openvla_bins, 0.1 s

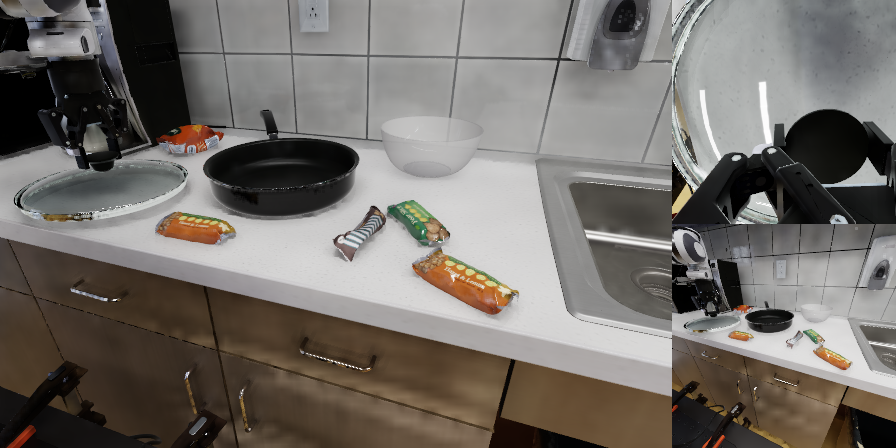R -417 -114 705, 1 90 44, 42 -40 81, 59. Camera 293, -2 -88 -47

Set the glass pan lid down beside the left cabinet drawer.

128 130 129 128 128 128 53
